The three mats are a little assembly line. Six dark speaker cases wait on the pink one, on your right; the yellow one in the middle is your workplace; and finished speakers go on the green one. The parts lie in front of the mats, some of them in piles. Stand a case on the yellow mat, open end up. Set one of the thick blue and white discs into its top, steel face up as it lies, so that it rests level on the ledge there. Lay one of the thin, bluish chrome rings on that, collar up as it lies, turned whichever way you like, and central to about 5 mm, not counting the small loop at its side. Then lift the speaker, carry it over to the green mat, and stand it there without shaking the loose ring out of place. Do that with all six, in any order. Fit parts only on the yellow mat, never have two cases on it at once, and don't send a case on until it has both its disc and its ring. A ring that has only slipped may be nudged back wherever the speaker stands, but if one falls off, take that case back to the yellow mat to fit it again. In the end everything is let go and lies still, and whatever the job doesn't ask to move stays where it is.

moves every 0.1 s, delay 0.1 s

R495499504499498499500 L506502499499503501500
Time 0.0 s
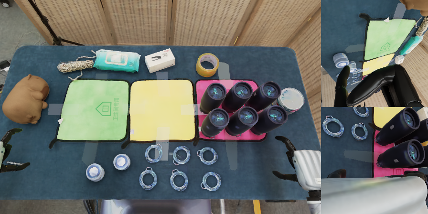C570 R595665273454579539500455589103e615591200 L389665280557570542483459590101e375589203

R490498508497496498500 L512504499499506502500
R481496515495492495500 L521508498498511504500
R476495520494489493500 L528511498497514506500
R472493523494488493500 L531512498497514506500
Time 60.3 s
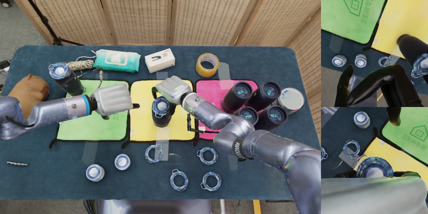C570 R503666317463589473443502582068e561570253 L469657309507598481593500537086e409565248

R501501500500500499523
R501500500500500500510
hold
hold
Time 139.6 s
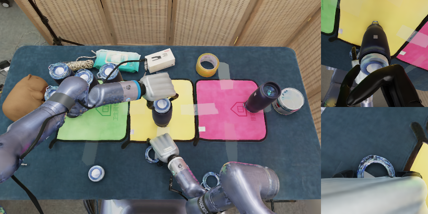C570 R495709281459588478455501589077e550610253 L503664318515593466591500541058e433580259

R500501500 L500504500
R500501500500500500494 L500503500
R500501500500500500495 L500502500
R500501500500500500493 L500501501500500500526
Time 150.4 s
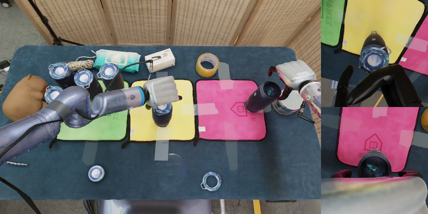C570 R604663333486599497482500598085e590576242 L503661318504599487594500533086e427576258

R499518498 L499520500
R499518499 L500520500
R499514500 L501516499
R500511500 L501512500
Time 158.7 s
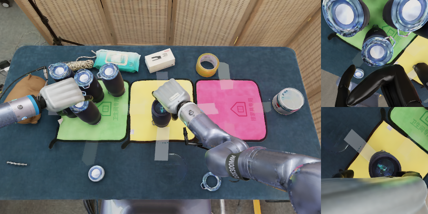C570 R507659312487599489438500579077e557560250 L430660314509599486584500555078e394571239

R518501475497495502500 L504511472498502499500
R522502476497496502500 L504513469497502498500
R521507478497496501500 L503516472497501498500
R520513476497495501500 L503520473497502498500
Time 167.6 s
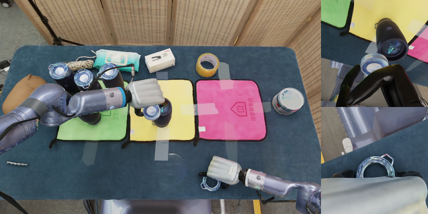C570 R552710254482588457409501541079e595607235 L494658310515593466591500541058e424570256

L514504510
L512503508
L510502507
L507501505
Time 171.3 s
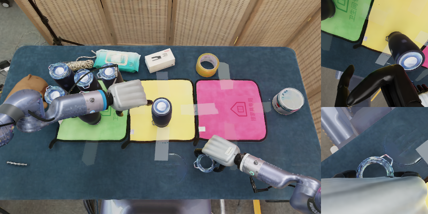C570 R543690272471588463423502564068e596586239 L478658311509597477593500537084e413568252

R488479528500510500500 L478497494502501501505
R487478527500510500500 L484498495
R488478528501510500500 L488498497502500500500
R487479527501510501500 L491499498
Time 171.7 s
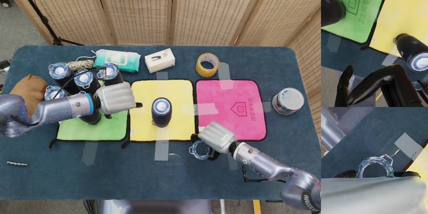C570 R538682282467588467433502574068e594579240 L471657309508598480593500537086e409567249

R488479527500511501500 L495499499
R486478528500511501500
R487478528501510501500
R487478527500510501500
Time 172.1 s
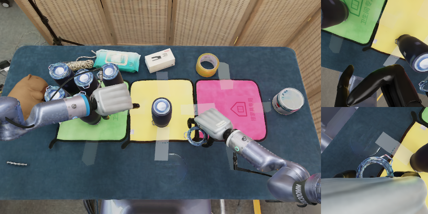C570 R533674293462588473444502583068e590573242 L469657309508598481593500537086e407566248

R488479526500510500500
R487481524501509500500
R492488515500506501500
R494490512500505501500
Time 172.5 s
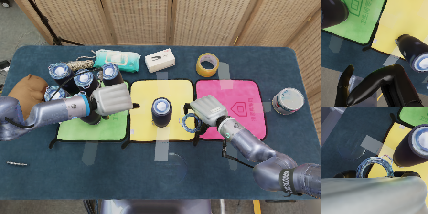C570 R529667302459588477455502589068e582567245 L469657309508598481593500537086e407566248

R496490513500505500500
R494489514501504500500
R496491511501504500500
R497493509501503500500
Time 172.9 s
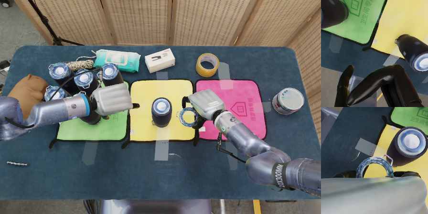C570 R526664307457588480461502592068e578564246 L469657309508598481593500537086e407566248

R498494507
R499495506501502500500
R498495506
R497494507500503501500
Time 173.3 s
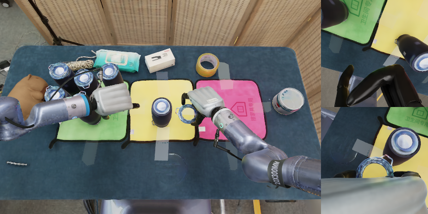C570 R525662309457588481463502593068e575563246 L469657309508598481593500537086e407566248

R498494507
R499496505
R500497503
R501498503
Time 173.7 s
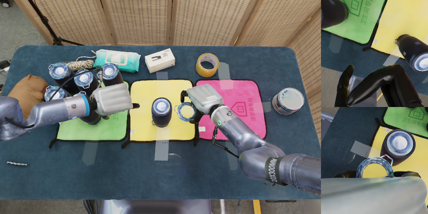C570 R525661310456588481465502594068e574562246 L469657309508598481593500537086e407566248

R501498503
R501498502
R500498501
R500498502
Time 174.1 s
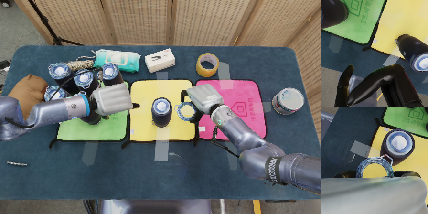C570 R525661310456588482465502594068e574562247 L469657309508598481593500537086e407566248

hold
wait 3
R493501502
R486501504
R475503505501500500500
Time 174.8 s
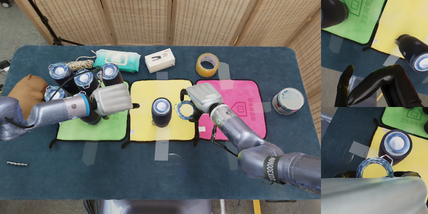C570 R523661311456588482466502594068e572562247 L469657309508598481593500537086e407566248

R468503508
R475503505501500500500
R475502506
R471504507501500500500
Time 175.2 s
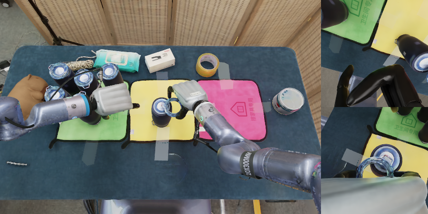C570 R513662314456588484466500594068e563564250 L469657309508598481593500537086e407566248

R476502504
R486503501
R489502504
R491507502
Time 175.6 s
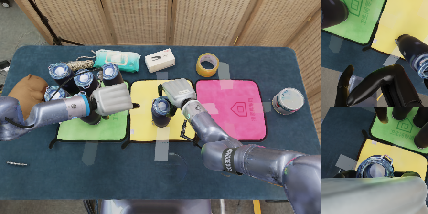C570 R505662316455588485466499594068e556565252 L469657309508598481593500537086e407566248

R497512499
R500511498
R500507500
R500503500501500500523
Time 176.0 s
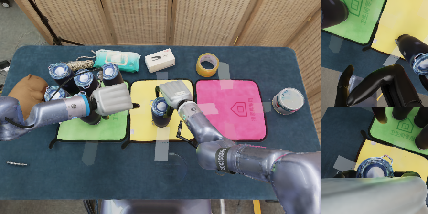C570 R503666316455588484466499594068e555568253 L469657309508598481593500537086e407566248

R501502499501500500523
R500502499500499500510
hold
hold
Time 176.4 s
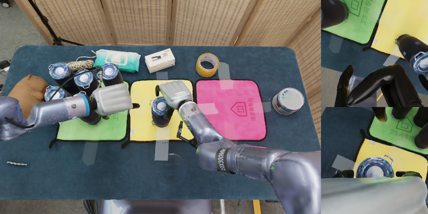C570 R503666317455588485466498594077e555569254 L469657309508598481593500537086e407566248

hold
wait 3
R500493500
R500487500500499500500
R509484498502496499500
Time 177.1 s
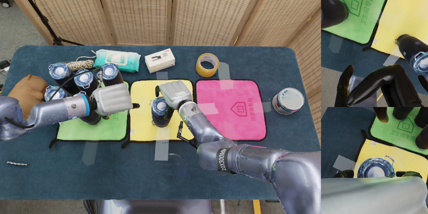C570 R503665316455588484465499594077e556568253 L469657309508598481593500537086e407566248

R517486493502494497500
R528491489502493497500
R532493488502492497500
R531496490501493497500
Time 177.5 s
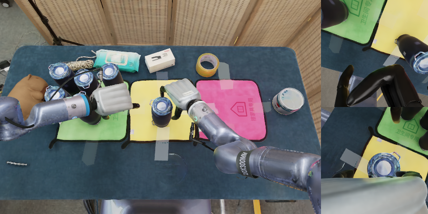C570 R510660313460590483456498590077e565564250 L469657309508598481593500537086e407566248

R529496489502493497509 L505500501
R532496487503492496509 L510501502501501501500
R535497486502492496505 L513501503
R535496487502491496509 L520502504
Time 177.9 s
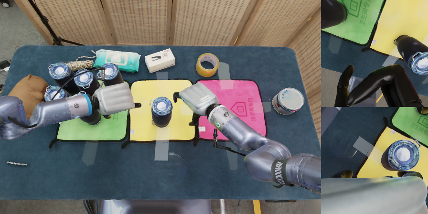C570 R523658308466592481447497584083e579562244 L471657309507598482593500536086e408567249

R536497487503491496509 L525503506501501500500
R537498488503491495506 L529503506
R535498487503491495509 L532503507502501501500
R535497488503491495508 L535503509
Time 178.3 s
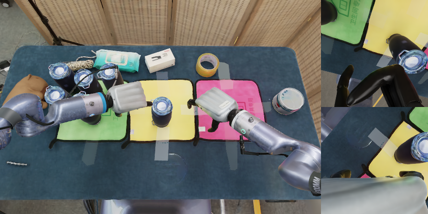C570 R538657301473594479435498576091e591562235 L482658312506598484594500535086e414569252

R532497489503492495505 L535503508501501500500
R523499493503494496500 L523503505
R516499494502496498500 L519502504501501500500
R515499494501496498500 L517502505
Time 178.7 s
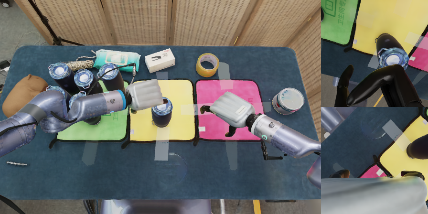C570 R547656297478596480429499570093e594560231 L492659315505599485594500534086e420572255

R516499494501496498500 L518502504501500500500
R513498495501497498500 L515502503
R511499496501498498500 L512501502
R508499498 L508501502500500501500
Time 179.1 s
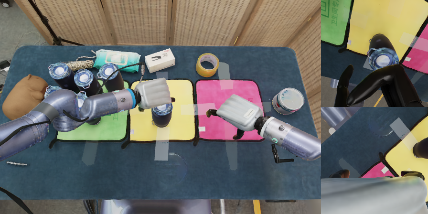C570 R552656295481596480426500567093e595559230 L498660316505599486594500534086e423573257

R507499498501498499500 L507501502
R507499498 L507502502501501501500
R508500498 L507502502
R507499498500499499500 L507502502
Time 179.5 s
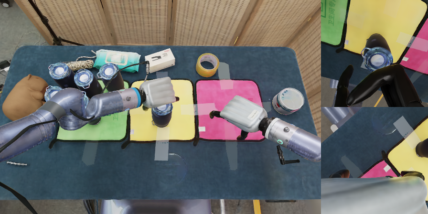C570 R554656294483596480424500565093e595559229 L501660317505599487594500533086e426574257

R506499498 L505501501
R503499499 L502502500
hold
hold
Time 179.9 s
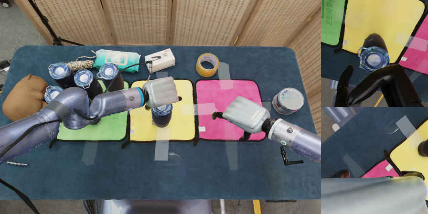C570 R556655294483597480424500565093e595559229 L503660317505599487594500533087e428574258

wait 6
L500507500
L500514500
L500519499
L500520500
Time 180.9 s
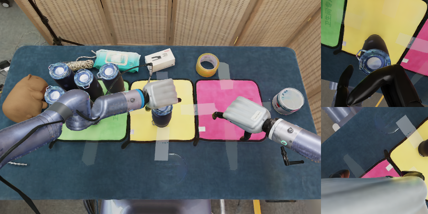C570 R556655294484597480424500565093e595559229 L503664317504599487594500533087e428577258

L500516500
L501512499
L502506499500500499492
L501504499500500499492
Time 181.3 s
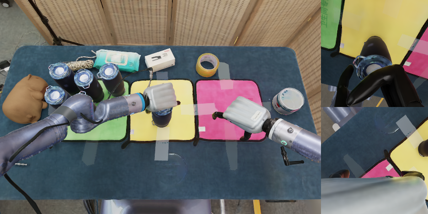C570 R556655294484597480424500565093e595559229 L503670317504599487594501533087e428582259

L500502501500500500477
L500501501500500500479
L500500500500500500494
L500500500500500500494
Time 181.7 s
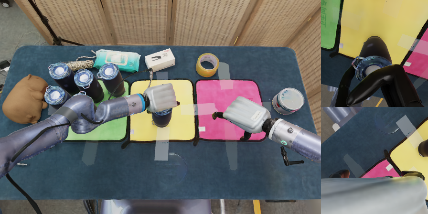C570 R556655294484597480424500565093e595559229 L503671317504599487594500533074e428583259

L500500500500500500494
L500500500500500500486
hold
L500493500500499500490
L499486500
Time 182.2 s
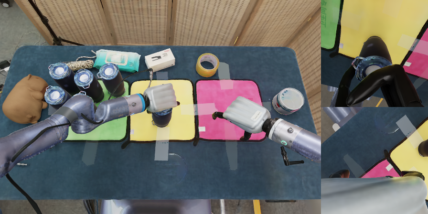C570 R556655294484597480424500565093e595559229 L502671317504599487594501533074e427583259

L488485503501496499490
L478486507501493499490
L468493508499491499490
L465494509500491499490
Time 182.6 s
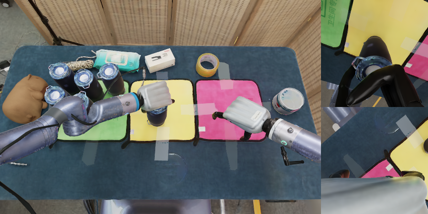C570 R556655294484597480424500565093e595559229 L496667318505599487592501539074e422580257

L467495508501491499490
L467497508500491499490
L466497507500491499490
L464497508500491499490
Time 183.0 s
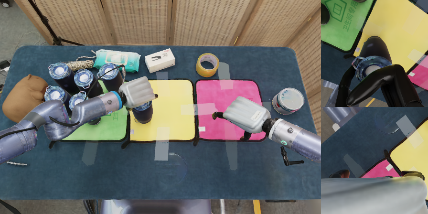C570 R556655294484597480424500565093e595559229 L482667321506599488587501550074e412581254

L478497506500494499490
L478497506501495499490
L474496506501493498490
L467497508500492499490
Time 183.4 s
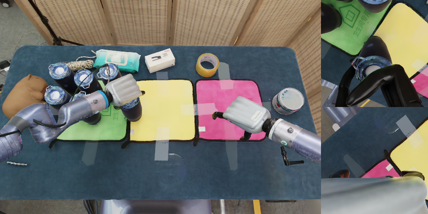C570 R556655294484597480424500565093e595559229 L471667323507599489582500558074e405582250

L477497506500494500490e492497494
L483496506501496500490
L485497504500495498490
L485497504501496499490
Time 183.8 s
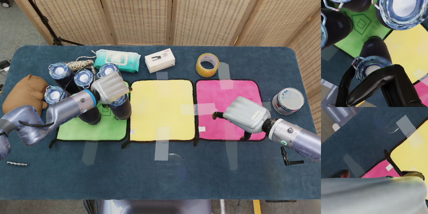C570 R556655294484597480424500565094e595559229 L461667325508599489577501564074e401582248

L487496504501497499490
L491496504500498499490
L494496504
L494496504501498500490e496501497
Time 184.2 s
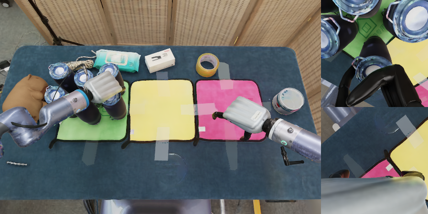C570 R556655294484597480424500565094e595559229 L456668325509599489574501568074e399582246

L495495504e494503496
L494497503501498499490
L494497503
L497497502
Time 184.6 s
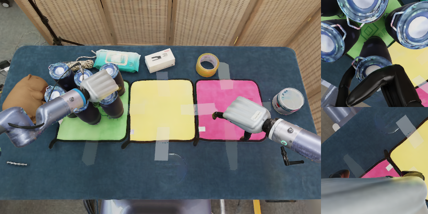C570 R556655294484597480424500565094e595559229 L453668326509599489572501569074e397583245

L499497502
L500496502
L501496502
L501496502
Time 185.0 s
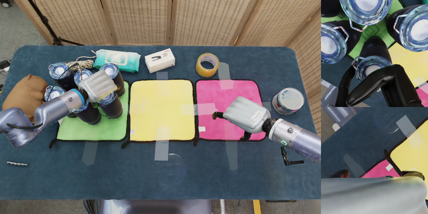C570 R556655294484597480424500565094e595559229 L452668326509599490572501570074e397583245

L501496502
L501497502
L501498501
L501498501
hold
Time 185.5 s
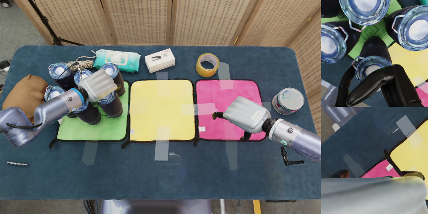C570 R556655294484597480424500565094e595559229 L452667326509599490572500569074e397583245

hold
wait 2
L500505499
L500509499
L500511499
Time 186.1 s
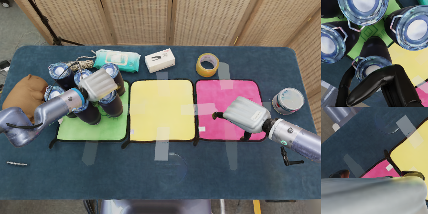C570 R556655294484597480424500565094e595559229 L453667327509599491572500569074e397584245

L499509499
L499506500
L500504500
L500502499500499500518
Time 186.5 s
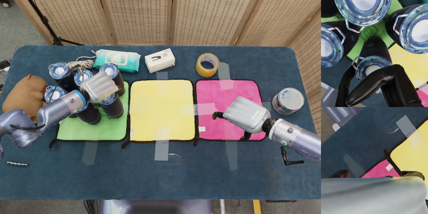C570 R556655294484597480424500565094e595559229 L452670327509599490572500569074e397586245

L500502499500499500518
L500502499499500500510
L499504498
L498496499
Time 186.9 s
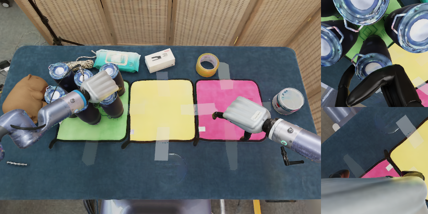C570 R556655294484597480424500565094e595559229 L453670327510599490572500569079e397586244

L499487499
L499479498
L498476497
L491481487499501499500
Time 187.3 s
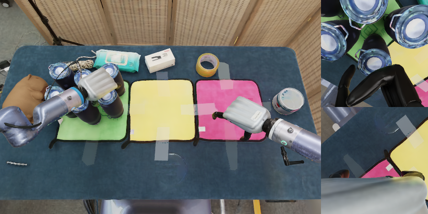C570 R556655294484597480424500565094e595559229 L453664326510599490572500570079e396581244

L486488477
L480496470497501499505
L480497468497501498505e486483479
L480497469498501499505
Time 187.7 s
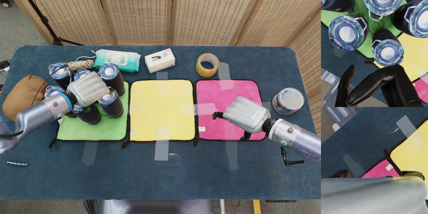C570 R556655294484597480424500565094e595559229 L448659317512599488573499568080e392573238

L481498467497501499511
L481497468498501499510
L480498467498501499506
L486500479
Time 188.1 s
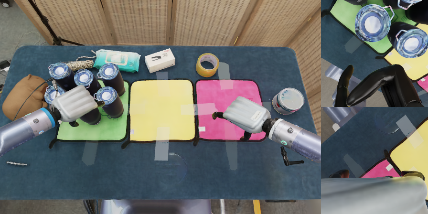C570 R556655294484597480424500565094e595559229 L440657303513598486575499566087e387567228

L487500479498501499510
L484499472497501498510
L481500469497501499506
L487500479
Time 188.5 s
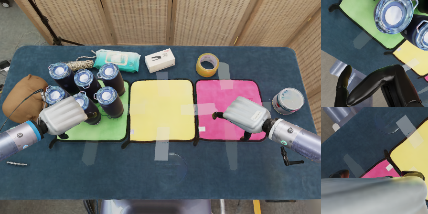C570 R556655294484597480424500565094e595559229 L434656294515598483576499565093e385563222

L490500483
L490500483498500499500
L490500484
L492500487
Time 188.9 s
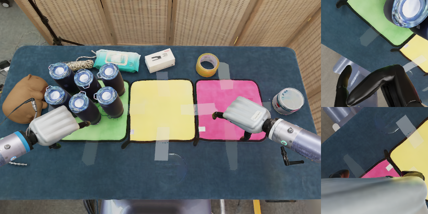C570 R556655294484597480424500565094e595559229 L432655288515597482577499564093e385560218

L493501489499500499500
L495501491
L495501492
L495501492498500500500
